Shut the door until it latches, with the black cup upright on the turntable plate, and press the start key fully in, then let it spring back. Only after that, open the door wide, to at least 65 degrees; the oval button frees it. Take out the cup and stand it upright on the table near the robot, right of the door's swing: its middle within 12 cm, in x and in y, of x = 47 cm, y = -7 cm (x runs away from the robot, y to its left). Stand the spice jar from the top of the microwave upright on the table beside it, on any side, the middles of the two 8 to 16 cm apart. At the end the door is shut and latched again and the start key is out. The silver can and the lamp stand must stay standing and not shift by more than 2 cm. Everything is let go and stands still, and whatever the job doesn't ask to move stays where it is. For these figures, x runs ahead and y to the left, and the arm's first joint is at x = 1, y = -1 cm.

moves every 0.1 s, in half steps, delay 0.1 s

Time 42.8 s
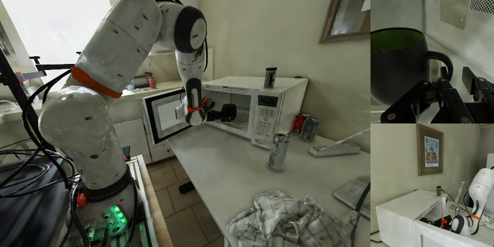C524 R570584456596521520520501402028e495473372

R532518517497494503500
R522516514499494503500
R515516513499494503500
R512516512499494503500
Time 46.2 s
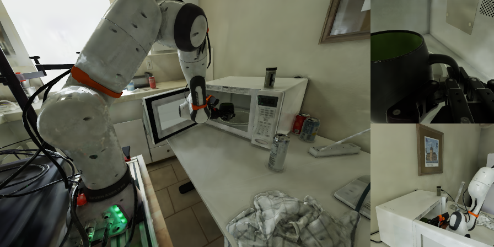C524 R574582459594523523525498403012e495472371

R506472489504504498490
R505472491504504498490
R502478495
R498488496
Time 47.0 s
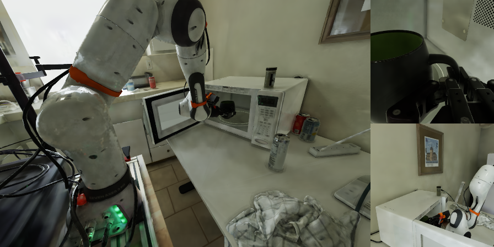C524 R574578457595523522523499403012e494470370

hold
hold
hold
hold
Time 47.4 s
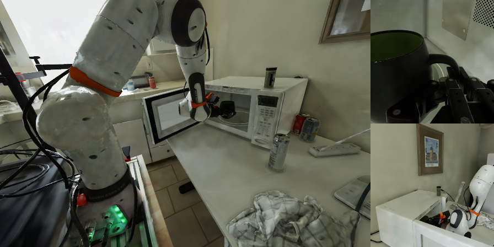C524 R574578457595523522523499403012e494470370

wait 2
R496502482500502500490
R491500460500504500490
R478500418500508500490
R466494380500510500490
R455486351499510498490
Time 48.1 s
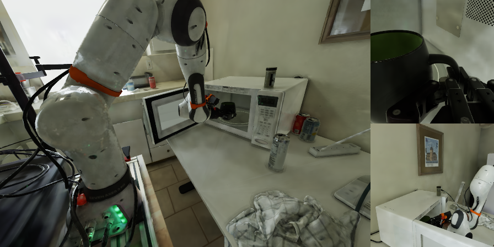C524 R573580452595523520520500402012e494469369

R450476334499510498490
R447474329501512497490
R447476324501516497490
R445486319500522496490
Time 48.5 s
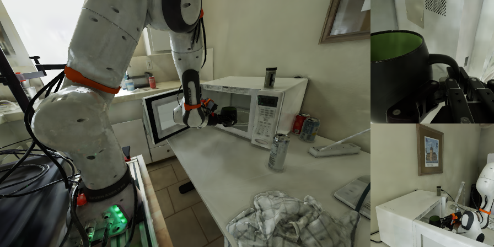C524 R568581430596523513513501401012e491462364

R441494316500526496490
R440506314502530495490
R443514315502532495490
R446518316502534495490
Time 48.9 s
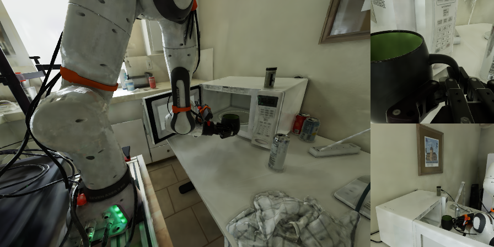C524 R560584403597523499499501400012e487457360

R449522319503536497490
R453524326503536497490
R455530332501534497490
R460534353501530497490
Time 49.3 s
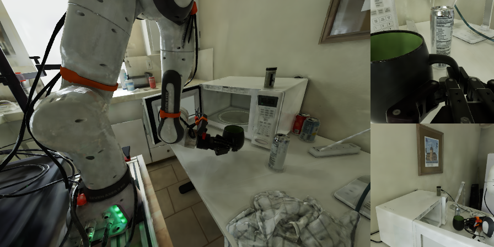C524 R551589374595522479478503403012e489458360

R465538369501526497490
R475540401499516498490
R484542426499510498490
R493538455
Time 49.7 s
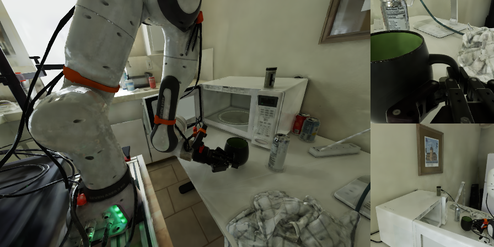C524 R547595358593522469468504405012e492461360

R499534478
R504522494
R510512502
R508510503
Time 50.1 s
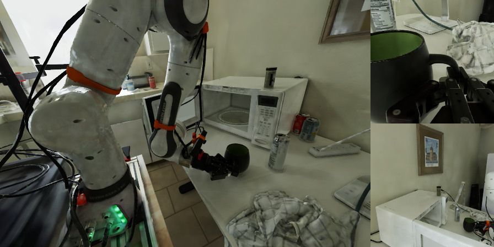C524 R545599354592521467465504406012e496465361

R508510503
R505510502
R505510502
R503508501
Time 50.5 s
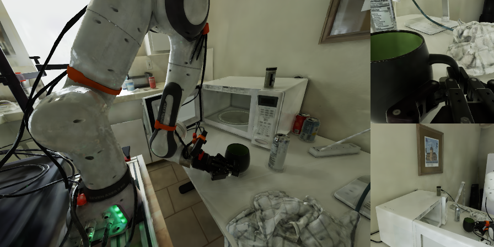C524 R546599354592521467466504406012e496466361

R501508502
R499508503
R499508503
R499508503
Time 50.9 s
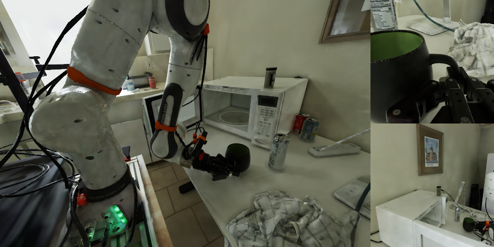C524 R547599354593520468467504406012e496466361

R498508501
R498508501
R498508501
R496506506499500503519
R493504510499500503519
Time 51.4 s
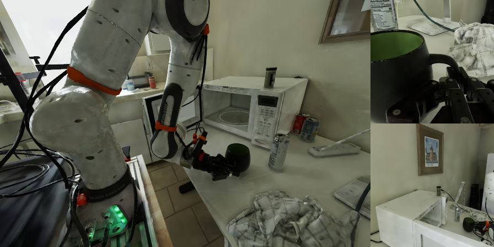C524 R547599354593520468467504406012e496466361

R488504517499500503518
R481500522499500503508
R471494524
R463490525
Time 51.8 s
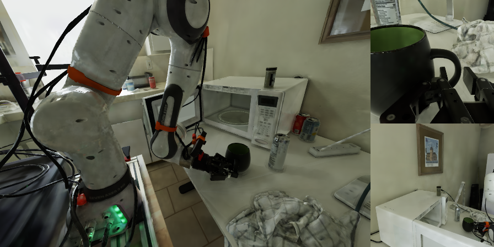C524 R545600357593521470469504405029e496467363

R452486524
R444482521
R444462516504512500500
R449442508512520501500
